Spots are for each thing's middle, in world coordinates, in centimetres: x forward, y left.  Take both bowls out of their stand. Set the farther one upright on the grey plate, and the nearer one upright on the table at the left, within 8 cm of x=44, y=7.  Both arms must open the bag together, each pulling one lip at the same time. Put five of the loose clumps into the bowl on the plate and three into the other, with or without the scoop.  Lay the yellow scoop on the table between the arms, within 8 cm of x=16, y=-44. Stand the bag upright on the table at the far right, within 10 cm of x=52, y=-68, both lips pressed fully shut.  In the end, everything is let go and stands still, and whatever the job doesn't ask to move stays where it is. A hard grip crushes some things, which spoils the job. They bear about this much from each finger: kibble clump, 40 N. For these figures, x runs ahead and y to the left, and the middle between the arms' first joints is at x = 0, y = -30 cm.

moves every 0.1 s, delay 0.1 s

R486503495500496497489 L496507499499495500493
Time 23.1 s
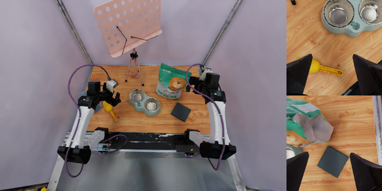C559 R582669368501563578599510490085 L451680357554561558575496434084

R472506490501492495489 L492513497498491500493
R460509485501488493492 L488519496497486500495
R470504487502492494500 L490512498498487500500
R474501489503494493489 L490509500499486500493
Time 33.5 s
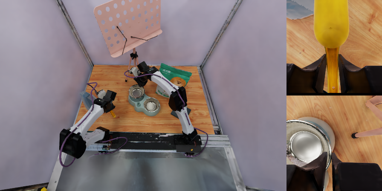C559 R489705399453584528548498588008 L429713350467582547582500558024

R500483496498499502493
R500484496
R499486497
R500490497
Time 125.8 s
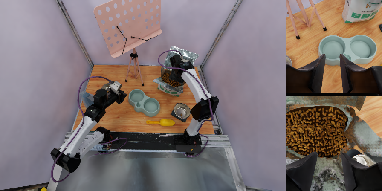C559 R560681394528581551588498453050 L466673361561525575578499438030

R500498510
R501498510
R502499509500501502500
R502499509
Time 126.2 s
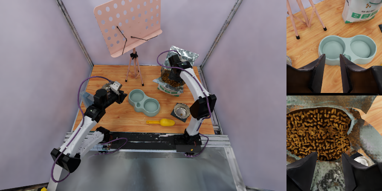C559 R560683396529582549588497453050 L466673361561525575578499438030

R502498508
R502496505
R502493504
R502492504
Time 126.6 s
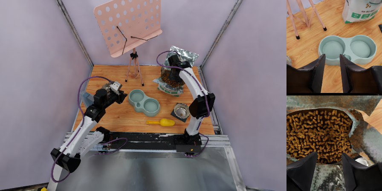C559 R560685397529582548588496453050 L467673361561525575578499437030

R502492504
R502492503
R502493503
R500496501
R498499499
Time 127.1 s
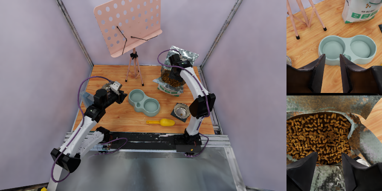C559 R561683398529582550587498451050 L467673361561525575578499437030

R497500498
R498501498
hold
hold
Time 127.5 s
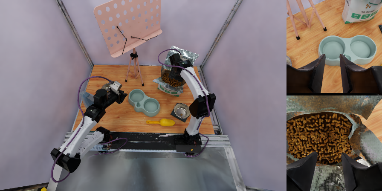C559 R560683398528582550588500452050 L467672361561525575578500437030

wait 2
R502512503
R504522507
R505526508
R506529510
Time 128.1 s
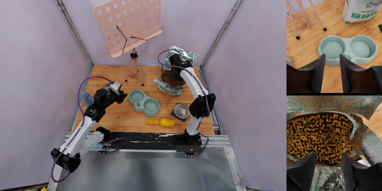C559 R560685399528582549588500452050 L467673361561525575578500437030

R505524511
R504520511
R505517512
R506513512
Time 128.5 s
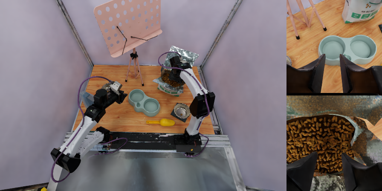C559 R562690401528582549587500451050 L467673361561525575578500437030

R505511510
R505508510
R504505510
R505503511
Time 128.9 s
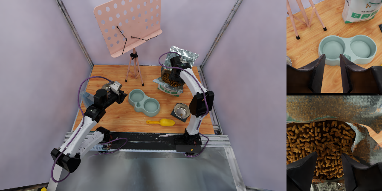C559 R563693402528583548587499451050 L467673361561525575578500437030

R504503510
R502504509
R501504507
R501504506
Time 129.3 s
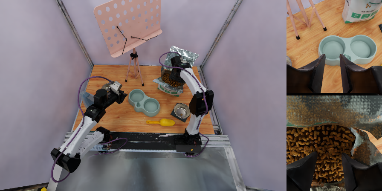C559 R564694404528583548587499451050 L467673361561525575578500437030

R501504505
R501504504
R501504504
R501504503
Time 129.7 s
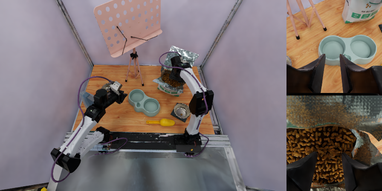C559 R564694405528582549587500452050 L467673361561525575578500437030

R501504502
R501504500
R501504499
R501504498
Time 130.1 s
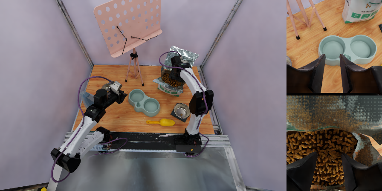C559 R564694406528582551588500452050 L467673361561525575578500437030

R501504497
R501504497
R501504497498500499477
R501504497498500499477
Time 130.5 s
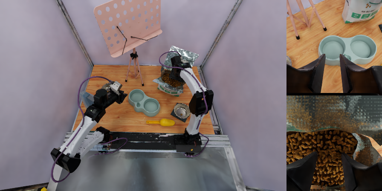C559 R564694406528582551588500452047 L467673361561525575578500437030

R500504497498500500483
R499503497499500500495
R499503497
R499503497
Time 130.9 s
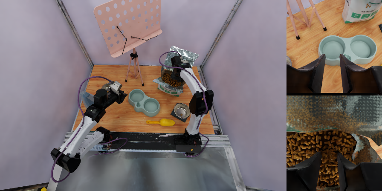C559 R564694406528581551588499452031 L467673361561525575578500437030

R497490494498500500506
R495476490
R489458480
R484441472
R485449475
R490466479
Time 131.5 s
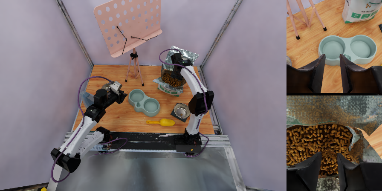C559 R562685403527583549588499453031 L467673361561525575578500437030

R499482484
R503484489502503499500
R502482494504502499500
R502482496504502500500
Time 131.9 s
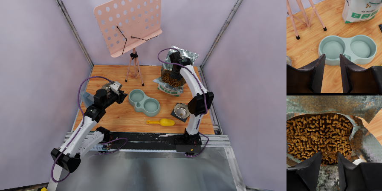C559 R560683399527584546588497453031 L467673361561525575578500437030

R502482496504502499500
R501482498505501500500
R500484499505501500500
R500489499504500500500
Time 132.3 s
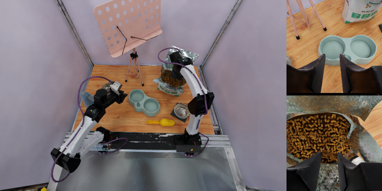C559 R561682399529584546588497452031 L467673361561525575578500437030

R499495501
R499501502
R499504503
R499504503
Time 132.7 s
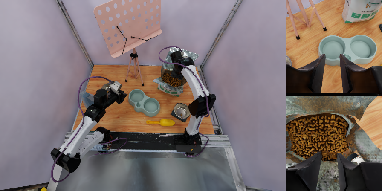C559 R561678398529582550587499451031 L467673361561525575578500437030

R499504503
R499504503
R499504502
R499504502
R499504502
R499504502
R499504502
R499504501
R499504500
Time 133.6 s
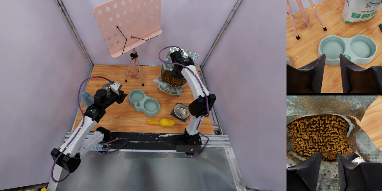C559 R561678398529582550587499451031 L467673361561525575578500437030

R499504500
R500503500
R500503500
hold
hold
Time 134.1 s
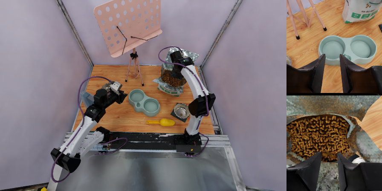C559 R561678399529582550587499451031 L467673361561525575578500437030

hold
R504485484507500499500
R509469468514501497500
R516462457517502497500
R521447457522503498500
R526449462522504499500
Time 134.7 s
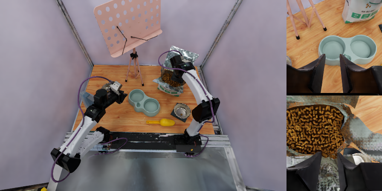C559 R562676389530579554588499453031 L467673361561525575578500437030

R521467475515504498500
R520482474510504497500
R520489472508504497500
R524491463509504497500
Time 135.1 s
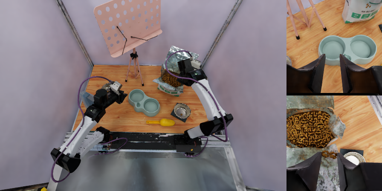C559 R568667380532570564587506450032 L467673361561525575578500437030

R521485468510503498500
R521485468511504498500
R521491468510504498500
R523501462507504497500
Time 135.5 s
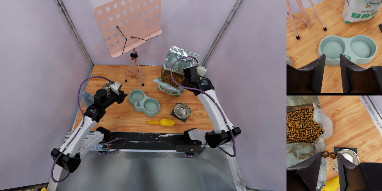C559 R574665369535564568585509449032 L467673361561525575578500437030

R519500469506504498500
R517502470507504498500
R517510469506505497500
R518520464505506497500
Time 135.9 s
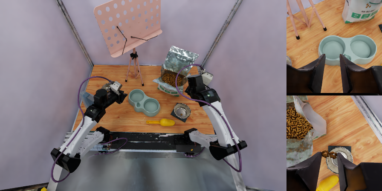C559 R579666359537560571584510447032 L467673361561525575578500437030

R515513472506506498500
R513516476506508498500
R512525479504509498500
R511537477503510497500
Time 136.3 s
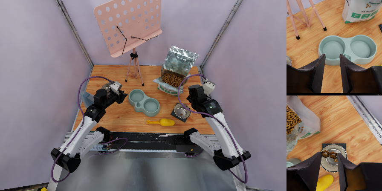C559 R581672350540556572583511446032 L467673361561525575578500437030

R511528481503509498500
R509527487504510498500
R507530493503511498500
R505541495501512497500
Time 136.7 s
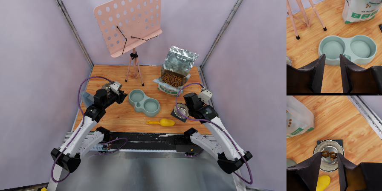C559 R582681346543555571581511443032 L467673361561525575578500437030

R504532497501510498500
R502530503502511498500
R500530509503512498500
R498535512502512497500
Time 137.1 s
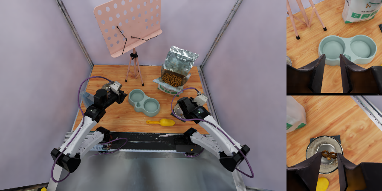C559 R582694344550556566577507436032 L467673361561525575578500437030

R498530511502510497500
R498523511503509498500
R499517511504509499500
R501514510503509498500
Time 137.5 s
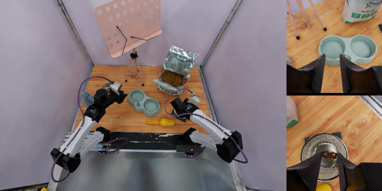C559 R580706347557557559572501430032 L467673361561525575578500437030

R502514507501508497500
R504512505501507497500
R505508503501506497500
R506507502501505497500
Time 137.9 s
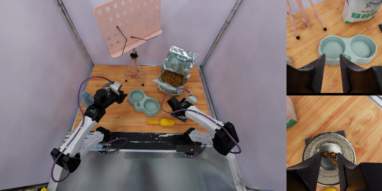C559 R578711350560558555568500426032 L467673361561525575578500437030

R506506502501505497500
R507506501501505496500
R507507501500505496500
R507504500500504496500
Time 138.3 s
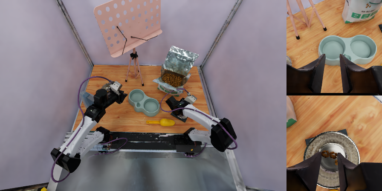C559 R577714351561558553566500425032 L467673361561525575578500437030

R508501499501503496500
R508498498502503497500
R509497498502503497500
R509497497501503496500
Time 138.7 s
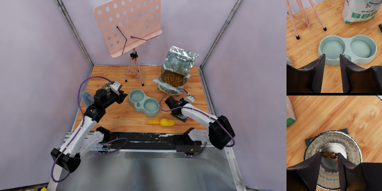C559 R576715352562558552565499424032 L467673361561525575578500437030

R509497497501502496500
R509497497500502496500
R507499497500501497500
R506499497
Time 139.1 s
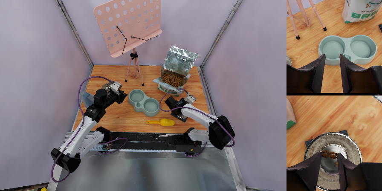C559 R577714352563557553564500423032 L467673361561525575578500437030

R504500497
R502499498
hold
hold
